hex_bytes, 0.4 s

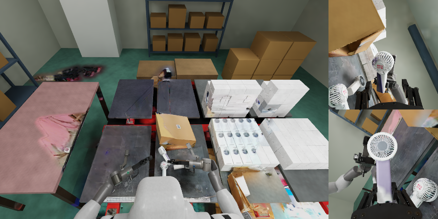R 54 1013 465, -98 12 15, 18 81 56, 28. L -76 989 476, 86 -14 50, 2 -95 -31, 62. Camera 1162, 1 72 69, 100 -2 0

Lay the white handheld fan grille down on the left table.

9046E1ACA9A2ACABD9FFF800800800800800800280
